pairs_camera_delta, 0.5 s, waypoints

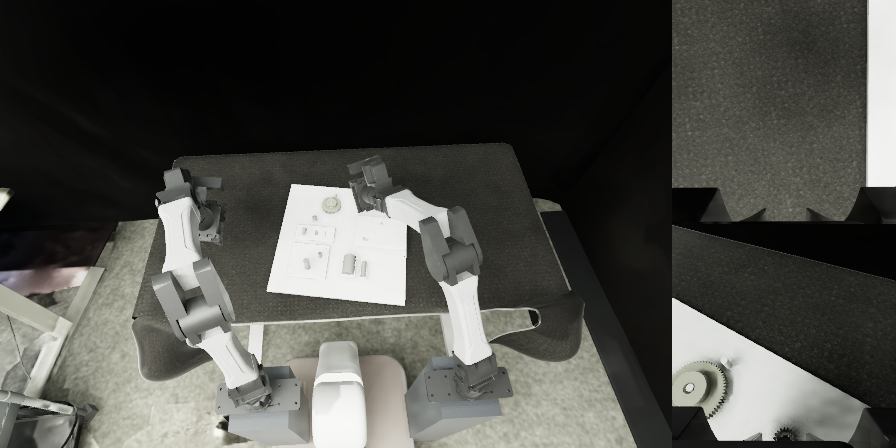R 88 -64 1191, -27 -18 95, 92 -34 20, 37. L -320 50 1003, 6 20 98, 100 6 -7, 33. Camera 996, -3 -55 -84

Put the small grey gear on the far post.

R: position x=+0 y=-1 z=+2 rotation rx=+0.1 ry=+0.0 rz=+0.1 grip=-3 | L: position x=+0 y=+0 z=+0 rotation rx=+0.1 ry=+0.1 rz=+0.1
